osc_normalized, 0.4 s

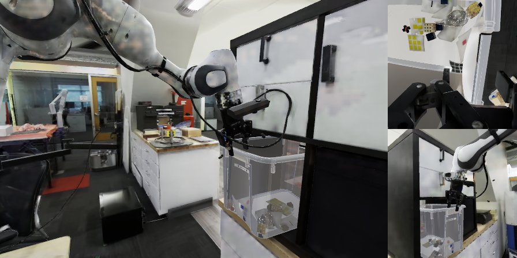R 692 36 327, 26 -2 -97, -96 9 -26, 60. Camera 234 -457 504, 48 87 -15, 88 -48 1

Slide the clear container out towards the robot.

[0.000, 0.002, 0.003, 0.000, 0.000, 0.000, -0.29]
